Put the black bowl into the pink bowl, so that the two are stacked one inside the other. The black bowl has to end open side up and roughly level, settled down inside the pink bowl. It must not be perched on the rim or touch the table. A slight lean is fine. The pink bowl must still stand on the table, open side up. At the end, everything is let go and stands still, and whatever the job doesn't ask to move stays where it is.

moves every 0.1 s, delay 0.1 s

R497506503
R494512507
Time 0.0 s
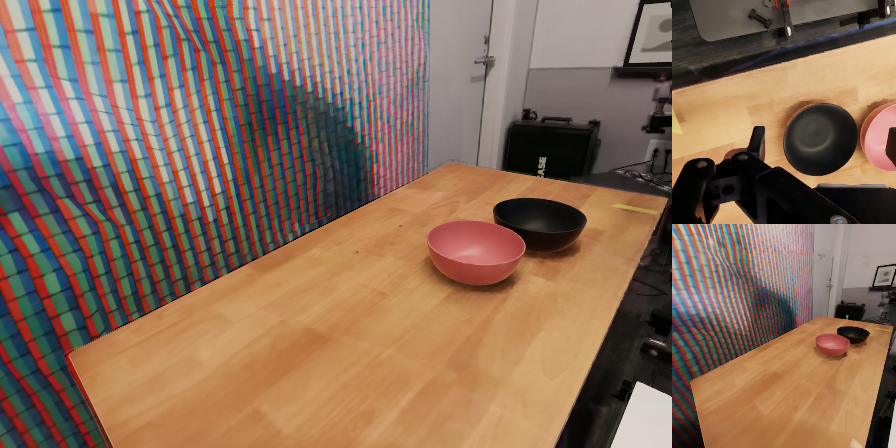C525 R637513409491598483416484449083e678438306

R489520512501500501500
R485527517
R482534520501499502487
R479538522501499503487
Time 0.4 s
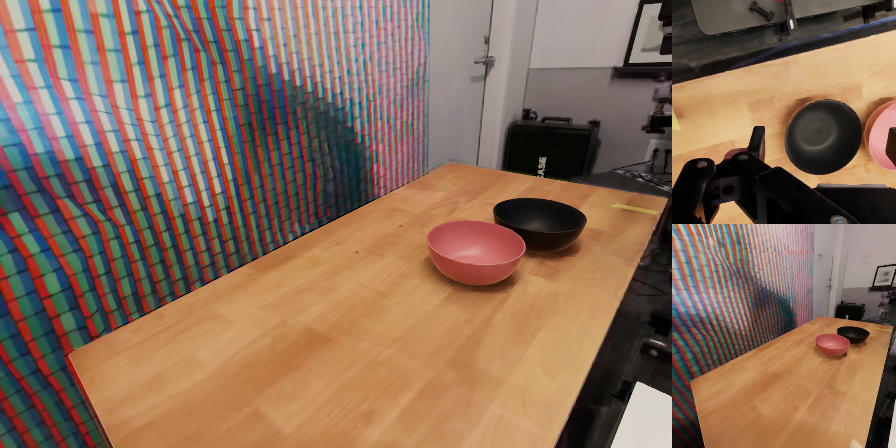C525 R635518411492598484416484448082e677437309

R478541524501499504489
R479542524501499504487
R480542525501498504489
R480542524501498504489
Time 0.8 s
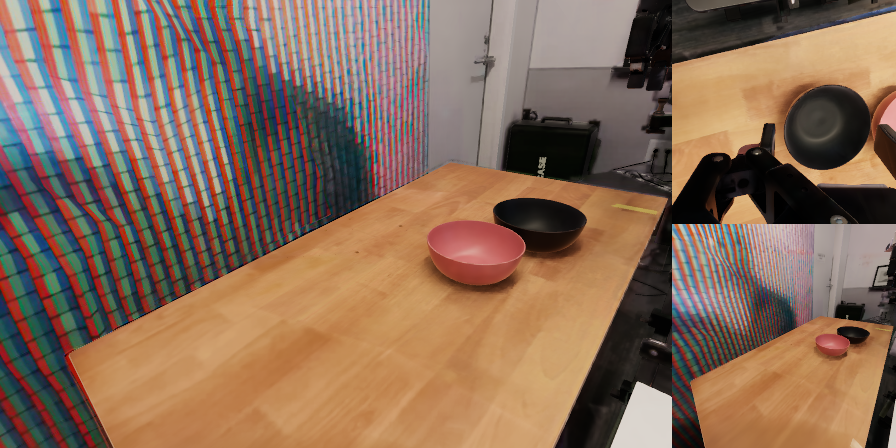C525 R629529418490598485416484448066e673435317

R481542524501498504485
R481543524501498504489
R482543523501498504491
R482545523501498504492
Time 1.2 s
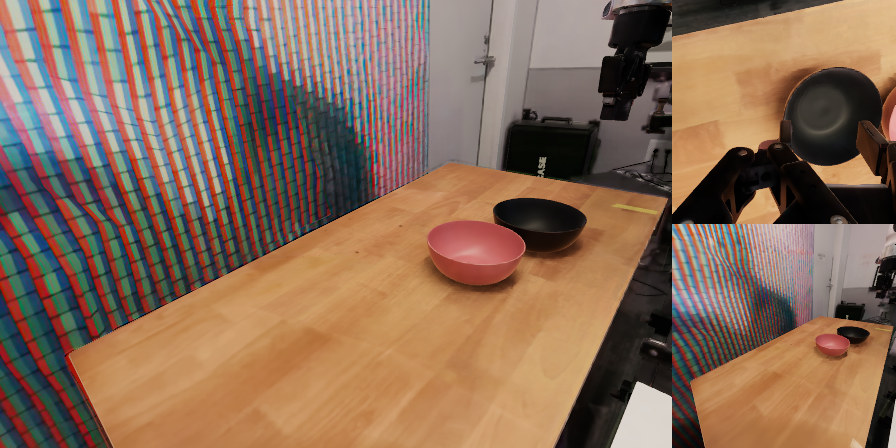C525 R623541424488598486417482447048e667433326

R483545522501498503492
R484546522501498503495
R486546520502499503500
R488544519502499503500
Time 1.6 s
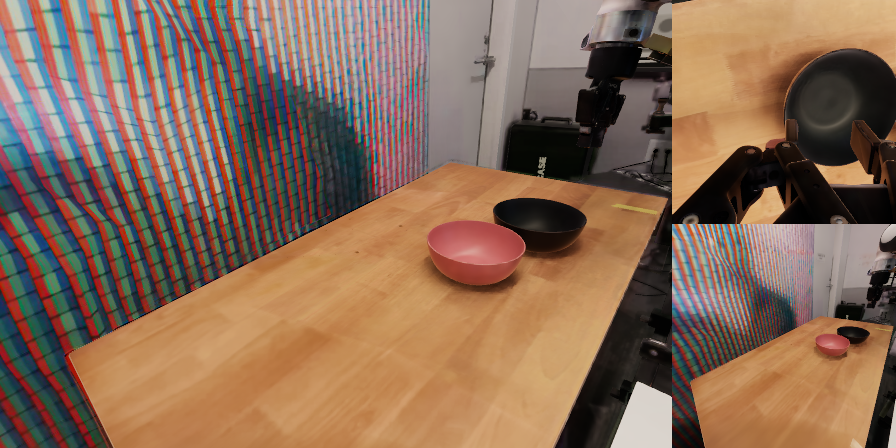C525 R618555429486598486418481446040e660434336

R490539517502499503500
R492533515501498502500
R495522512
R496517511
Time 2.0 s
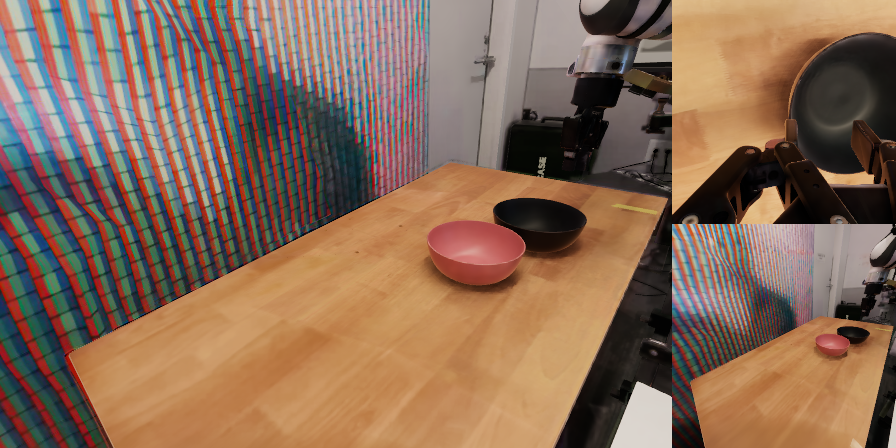C525 R616566431484598487419480445040e653435345

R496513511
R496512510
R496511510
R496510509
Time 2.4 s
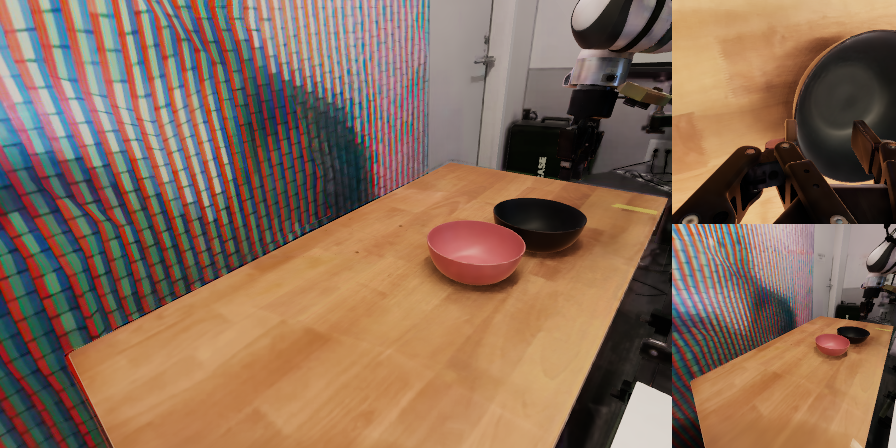C525 R615571432485598487419480445040e651436348

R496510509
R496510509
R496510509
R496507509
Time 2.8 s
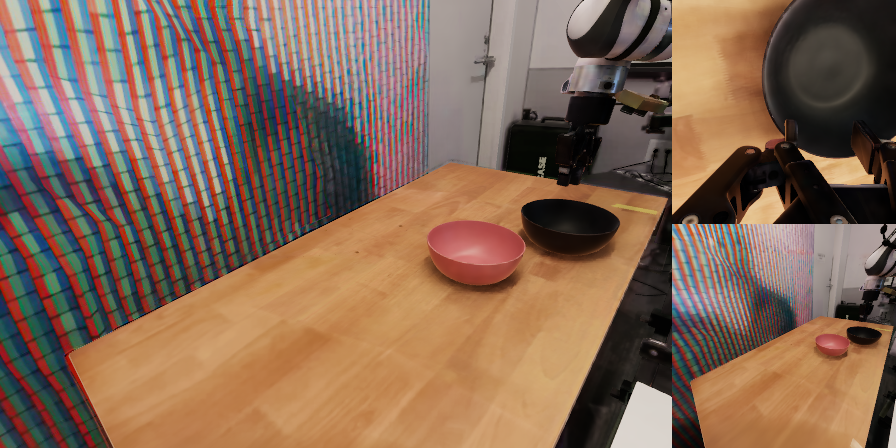C525 R615574432485598487419480445040e649437350

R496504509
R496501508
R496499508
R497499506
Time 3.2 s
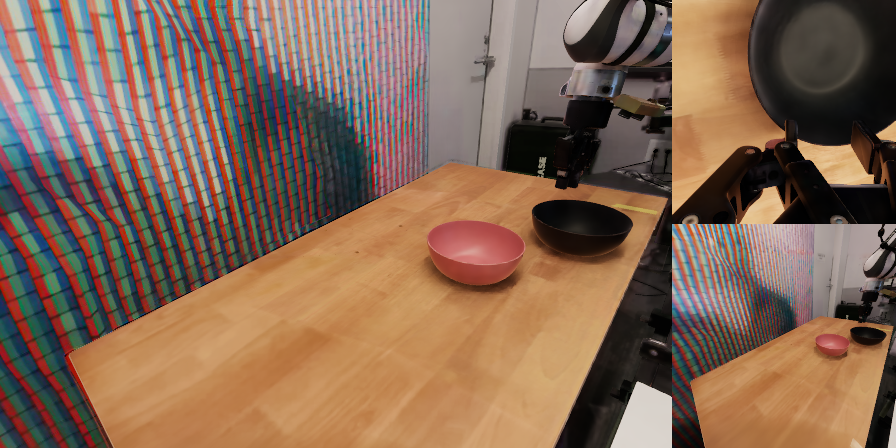C525 R615576433484598487419480444040e648438351

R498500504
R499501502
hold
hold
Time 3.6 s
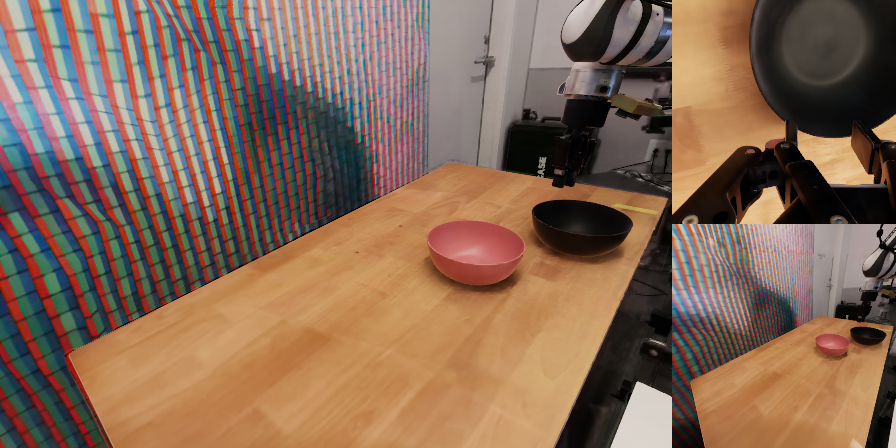C525 R614575435483598488420479444040e647438352

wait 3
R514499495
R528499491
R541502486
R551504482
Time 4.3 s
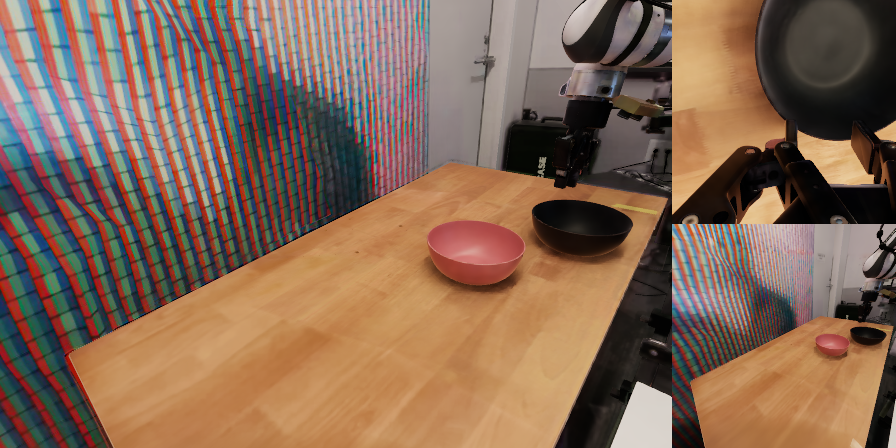C525 R617576435484598487420479444040e648438352

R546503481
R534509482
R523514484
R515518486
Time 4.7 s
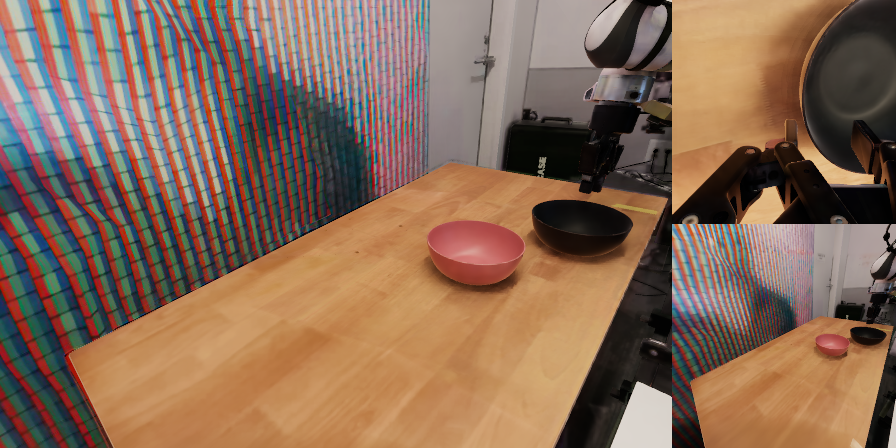C525 R628579432483598487419479445040e650438352

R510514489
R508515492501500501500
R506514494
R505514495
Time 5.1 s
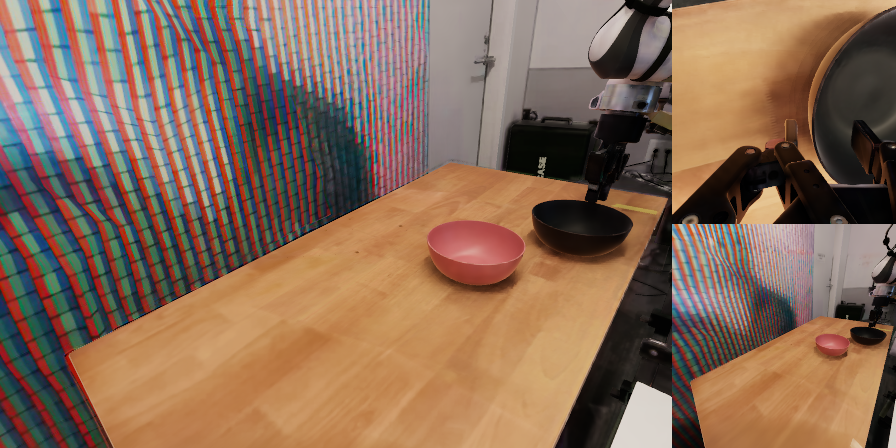C525 R630583430483598488420479444040e650438353

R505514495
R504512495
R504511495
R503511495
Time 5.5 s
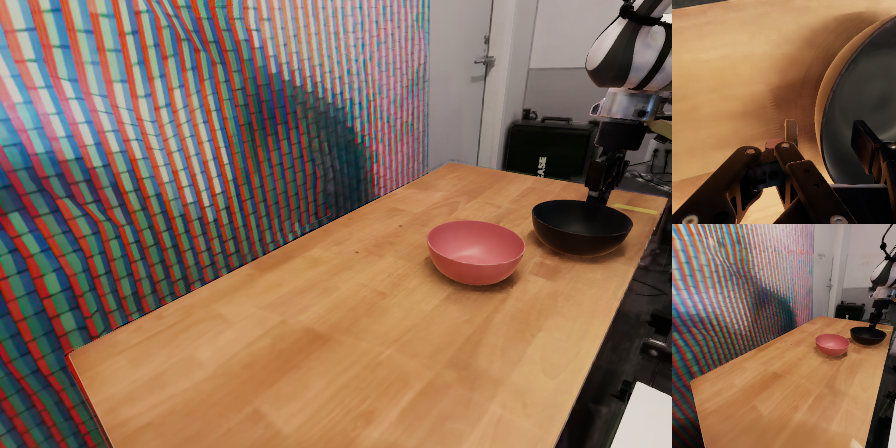C525 R631587430483598488420479444040e648439355

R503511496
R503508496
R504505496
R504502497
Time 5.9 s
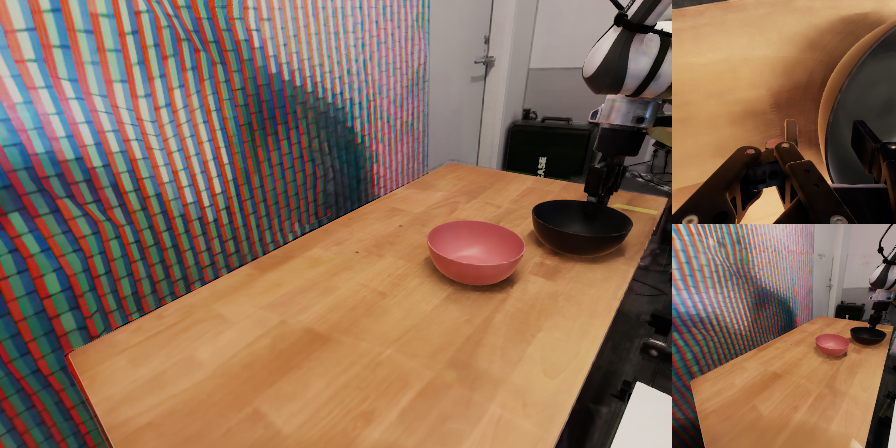C525 R631590430483598488420479444040e647440357

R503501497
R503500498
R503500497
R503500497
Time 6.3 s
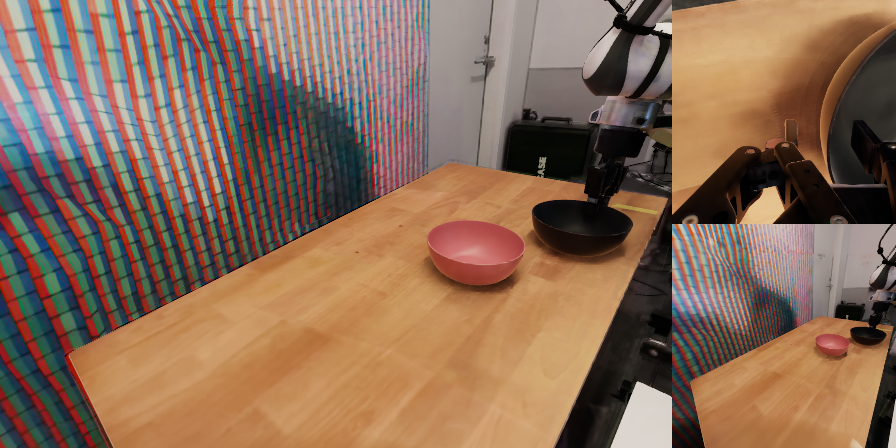C525 R631590430483598488420479444040e647440357

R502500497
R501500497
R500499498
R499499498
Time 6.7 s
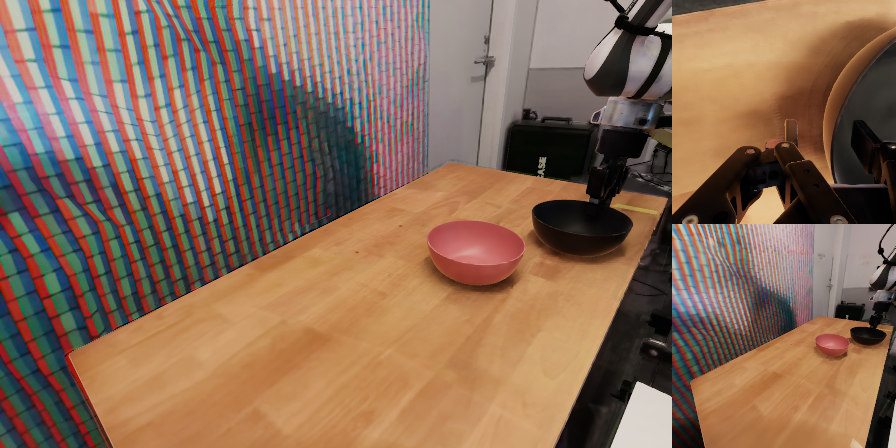C525 R632590429483598488420479444040e647440358

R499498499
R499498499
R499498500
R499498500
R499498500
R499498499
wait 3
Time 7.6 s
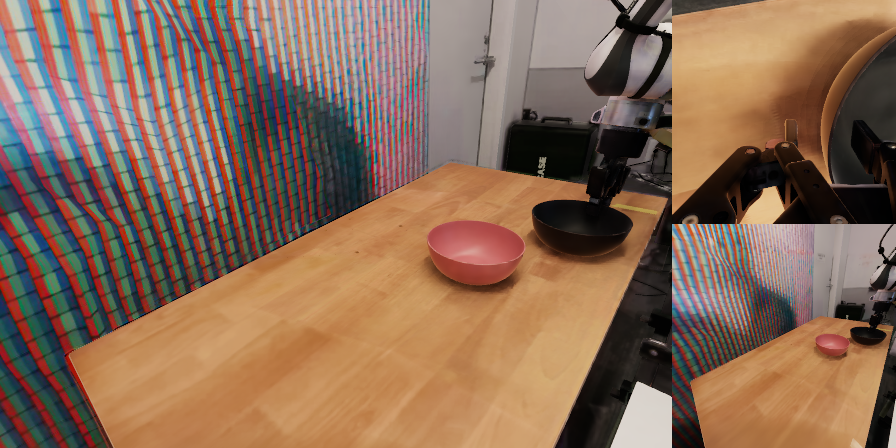C525 R632590429483598488420479444040e647440357

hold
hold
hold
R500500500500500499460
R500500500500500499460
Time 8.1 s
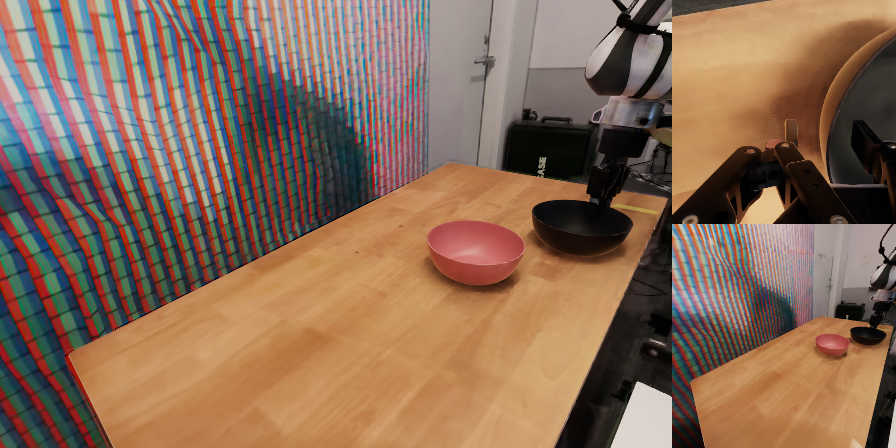C525 R632590429482598488420479444039e647440357

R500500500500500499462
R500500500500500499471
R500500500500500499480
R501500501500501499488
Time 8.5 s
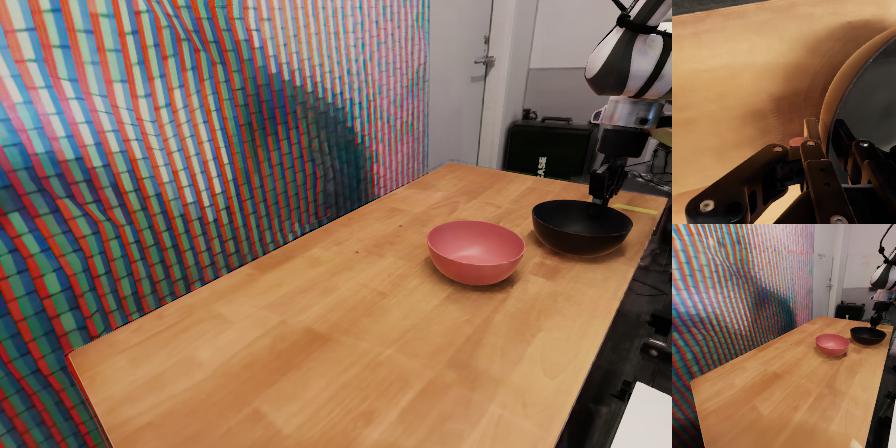C525 R631590429483598488420479444008e647440357

R501501501
R502501500
R502501500
R502501500
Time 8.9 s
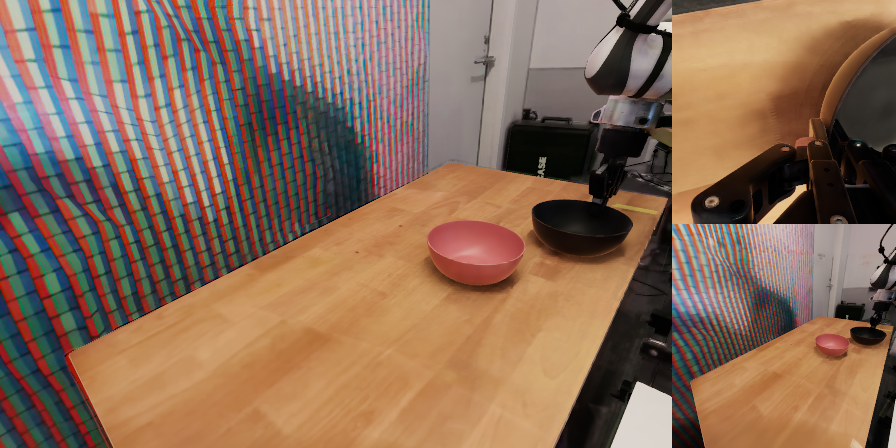C525 R631590429482598489420479444004e647440357

R502501500
hold
hold
R501494500
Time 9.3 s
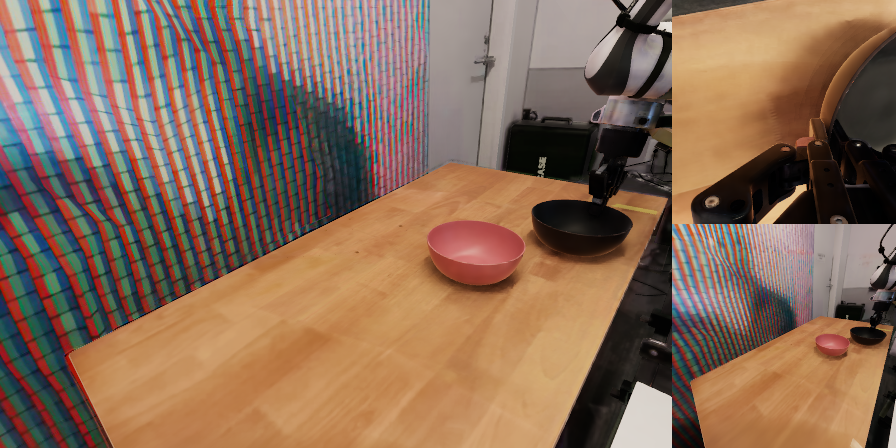C525 R631590429483598489419479444004e647440357

R501487500
R496474499
R490463496
R473452490
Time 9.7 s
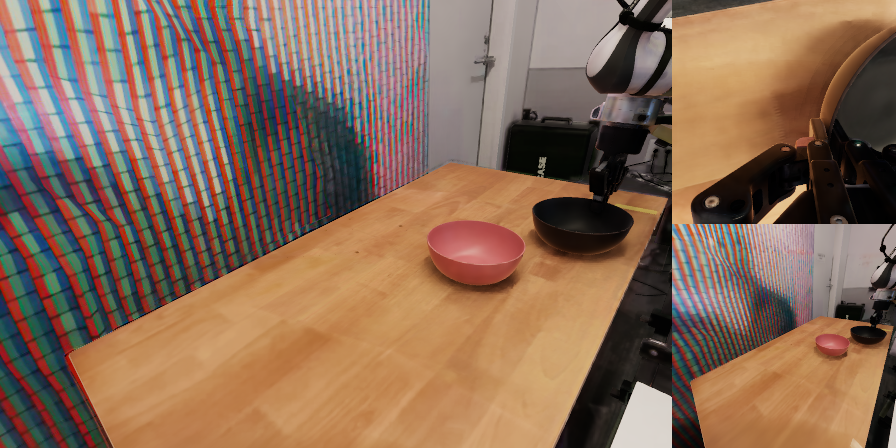C525 R632587430485598490419482444004e648439355

R460446483498500503496
R453452480498500504496
R451461478498499503496
R454471478497499502496
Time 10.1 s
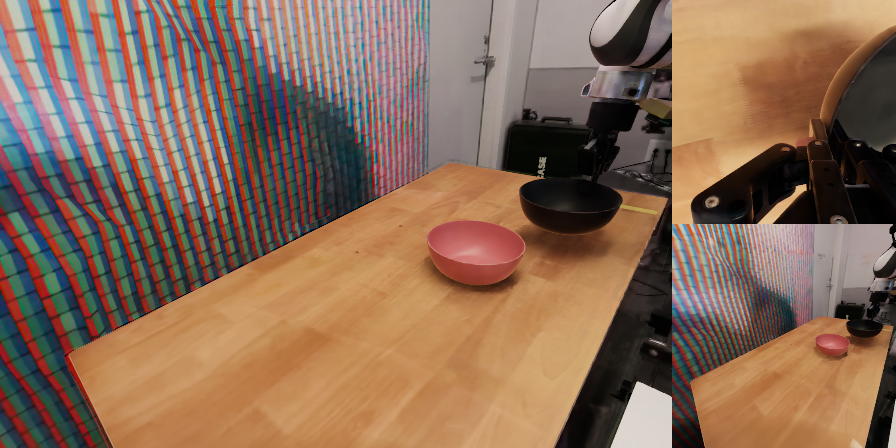C525 R621575428484598491419482444004e653436346

R455480478497499501496
R455484480497500501496
R455487481
R454489482
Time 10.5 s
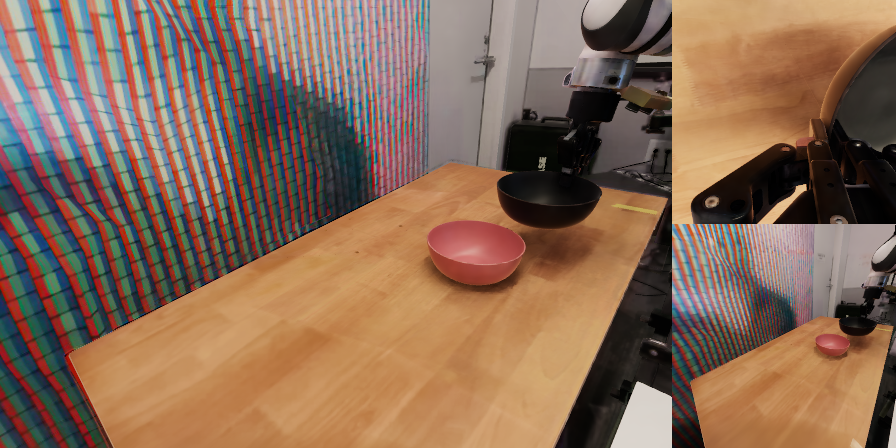C525 R607570423484598490419481444004e654435341

R452490483
R451491486
R449492488
R451495490
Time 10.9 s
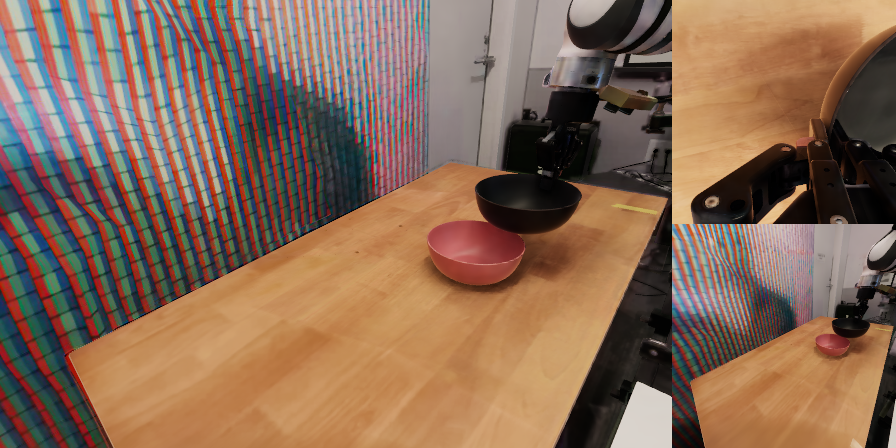C525 R594568417484598490419481444004e652434340

R455498492
R460500495
R470502499497501502496
R474502500497501502496
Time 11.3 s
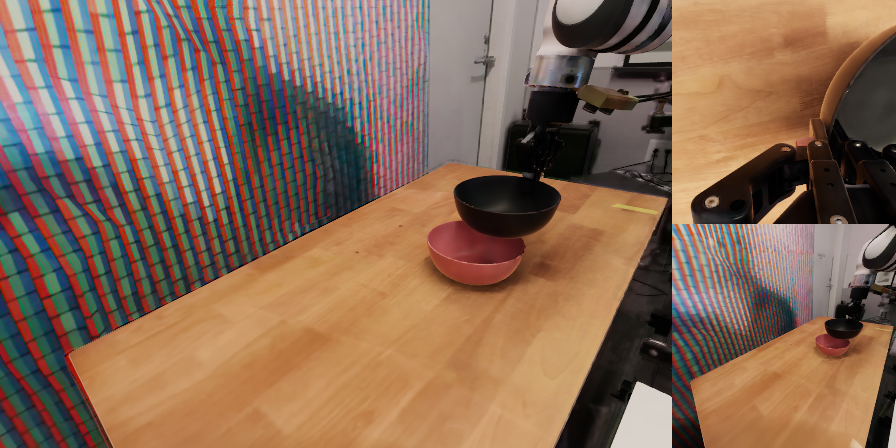C525 R584567413485598490420482443004e650435340

R476502501497501502496
R476502501
R476501500
R477501500
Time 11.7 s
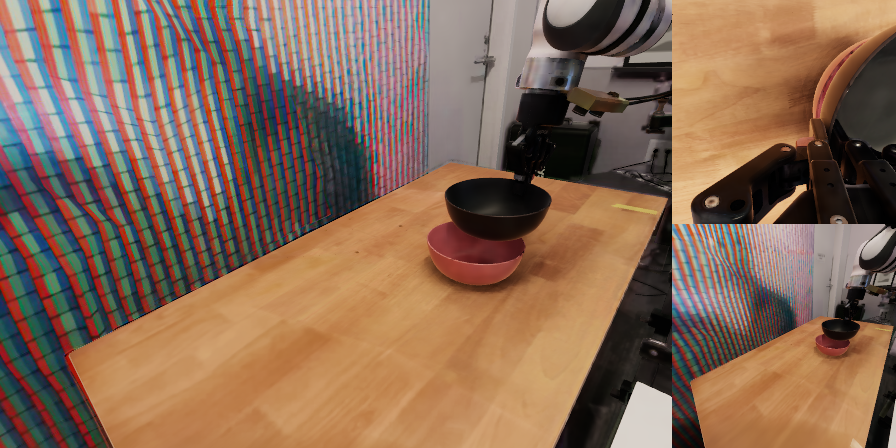C525 R580568412485598490420482443004e648435341

R478501500
R478501500
R478501500
R481501501
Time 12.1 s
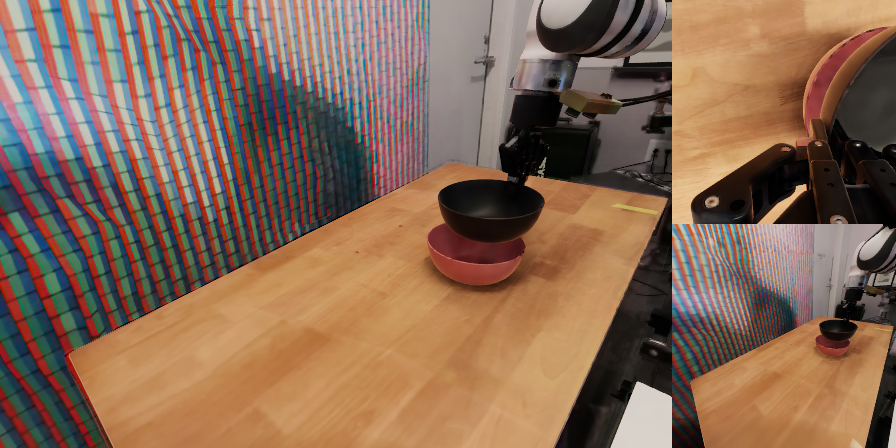C525 R577568411485598490420482443004e646435341

R484501502498501502496
R486501502498501502496
R488500502498501502496
R488500502497501502496
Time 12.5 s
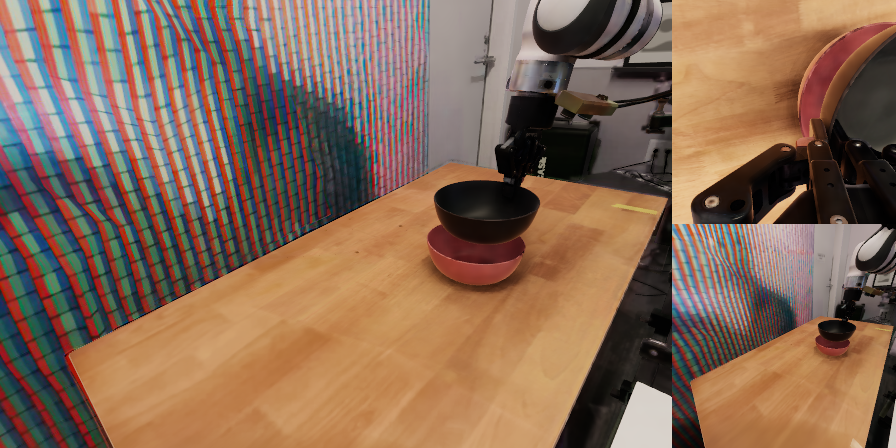C525 R575568411485598490420482443004e645436342

R489500502497500502496
R490500502
R494501501
R498500500
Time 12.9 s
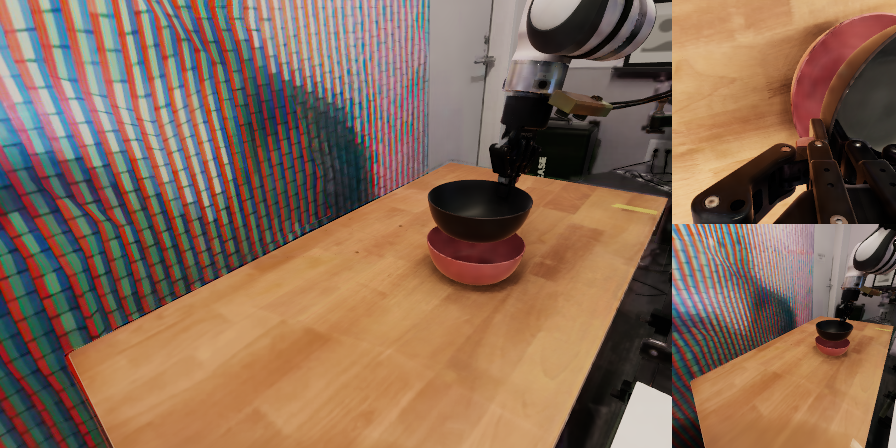C525 R573568411483598490419480445004e644436342

hold
R503498500
R503498500
R502499499
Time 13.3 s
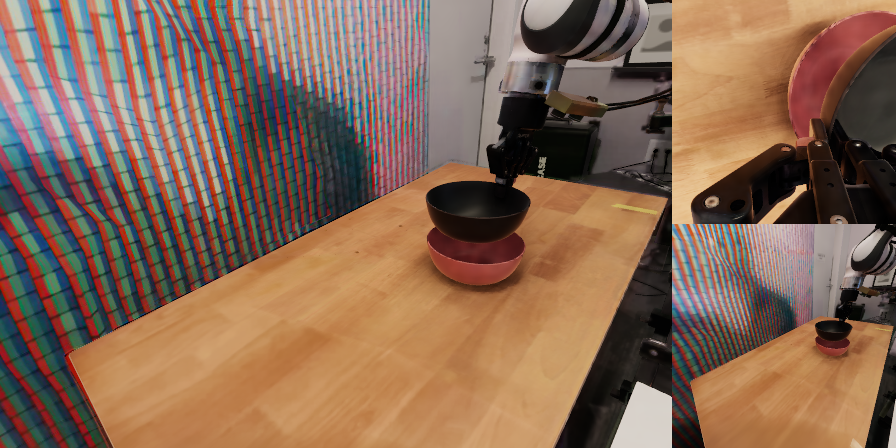C525 R572568412483598488420479444004e643436343

R501499498
R500499498
R501499498
R501499499
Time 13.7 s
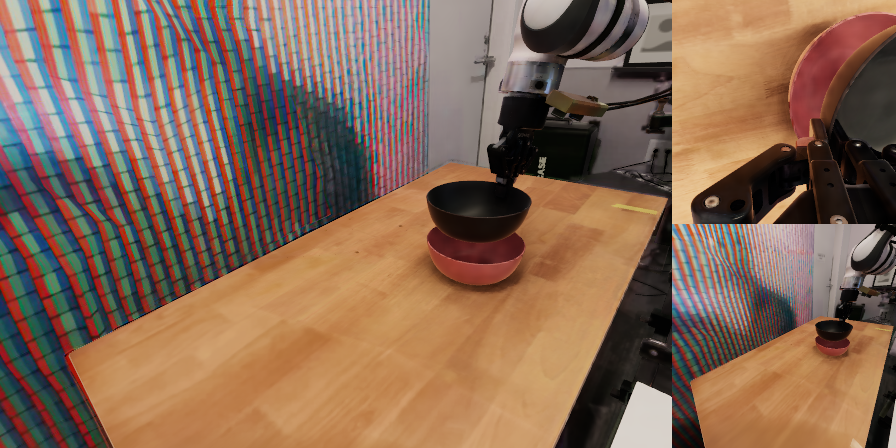C525 R572568412483598488420479444004e643436343

R501499499
R501499499
R502504499
R503510499
R503517500501501499496
R504524500
R503528502
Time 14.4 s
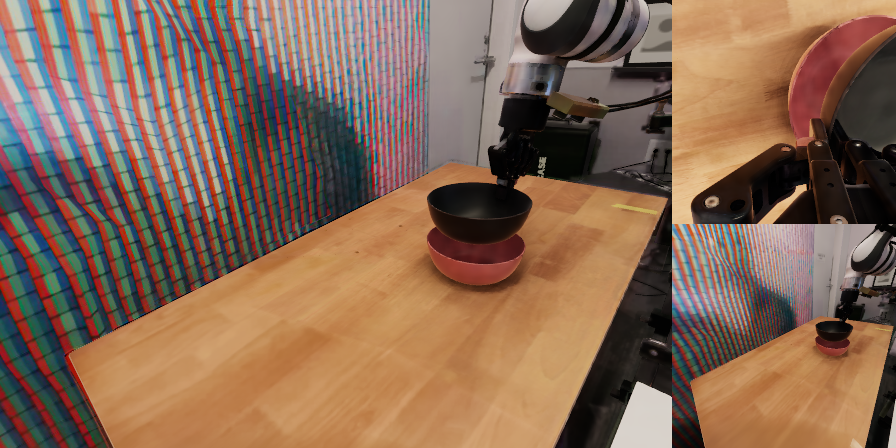C525 R573570411483598487420479444004e643437344

R502529503
R501526503
R500521504
R500518504
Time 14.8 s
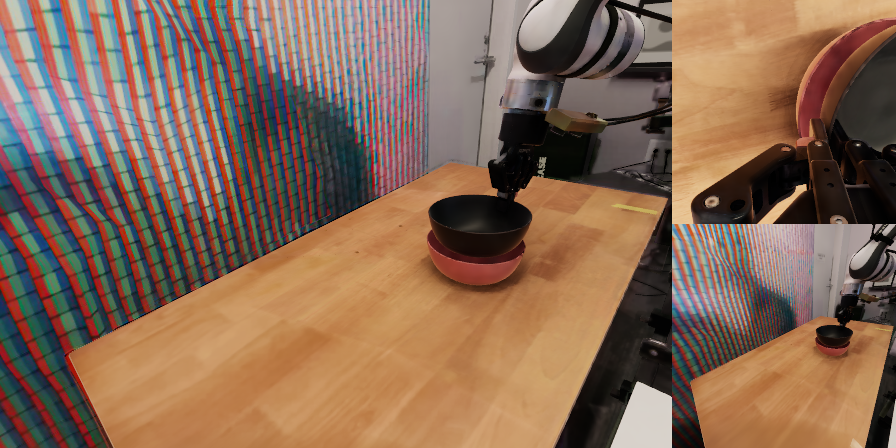C525 R573576411484598487419479445004e640438346

R500516504503500499496
R500515504503500499496
R500515503503500499496
R500514503
